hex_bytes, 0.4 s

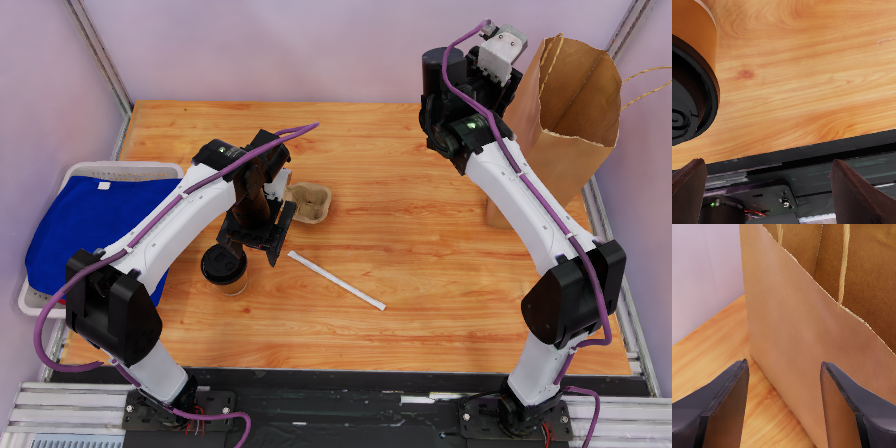R 278 601 626, 72 12 68, 68 1 -73, 39. L -147 796 414, 4 99 10, 96 -1 -27, 62. Camera 959, 0 86 51, 100 0 0

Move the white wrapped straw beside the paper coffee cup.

84F8D693A74083B82387A85092288587480851949A
